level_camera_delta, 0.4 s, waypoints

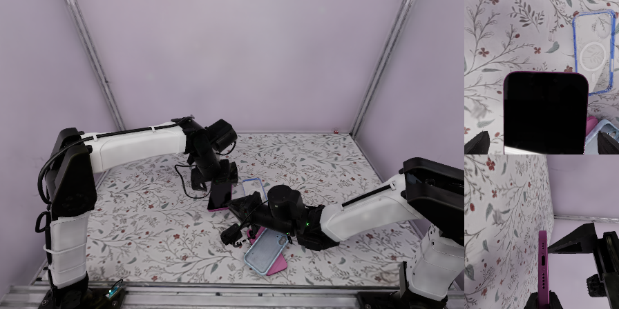R -13 523 392, -81 28 52, -24 -96 16, 8. L -47 527 471, 21 96 19, 98 -22 1, 94. Camera 651, -1 65 76, 100 2 0

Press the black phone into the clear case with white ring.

R500500500500500500493 L503506502501502500501
